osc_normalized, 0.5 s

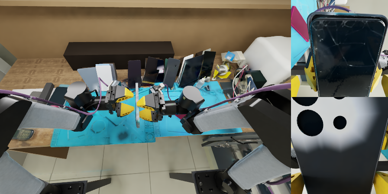R 255 -6 158, 1 100 0, -1 0 -100, 76. L 290 28 153, 0 -100 -1, 3 -1 100, 92. Camera 55 2 565, 53 -7 -85, -7 -100 4

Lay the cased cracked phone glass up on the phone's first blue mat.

[0.000, 0.000, -0.004, -0.005, 0.004, 0.000, -0.51, -0.001, -0.030, -0.003, 0.000, 0.000, 0.000, -1.00]
